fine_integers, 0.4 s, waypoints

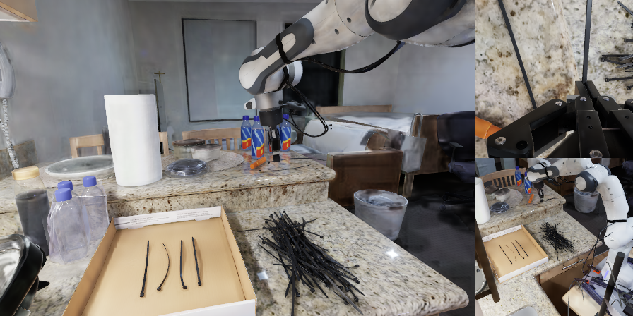R 704 -65 183, -6 -13 -99, -88 48 -1, 4. Camera 9 422 394, 87 -43 -24, -45 -90 -2
70402,-6452,18337,15402,-26012,1262,354

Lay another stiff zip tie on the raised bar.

74329,-6731,13713,19280,-23523,1195,43
